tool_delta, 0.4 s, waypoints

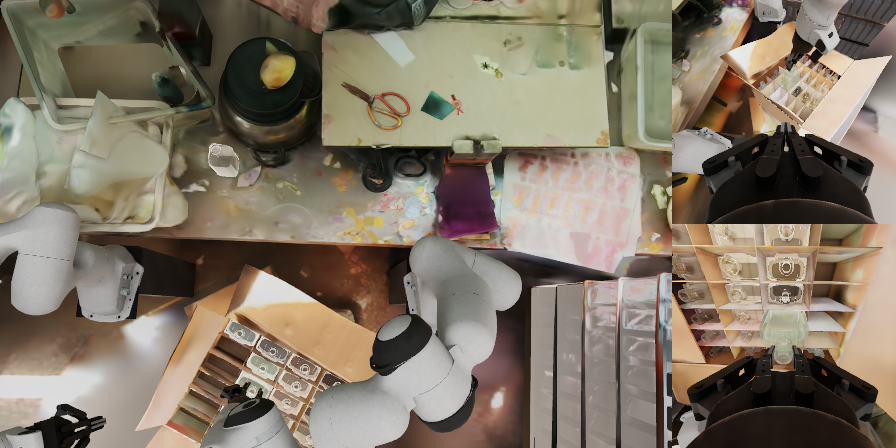R -219 1352 -216, 6 96 26, -88 -7 47, 26. L -531 1155 -253, 51 85 12, 22 0 -98, 1. Camera 1456, 0 99 17, 100 0 0

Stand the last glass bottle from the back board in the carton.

R519509533495502500474 L499500500500499500499
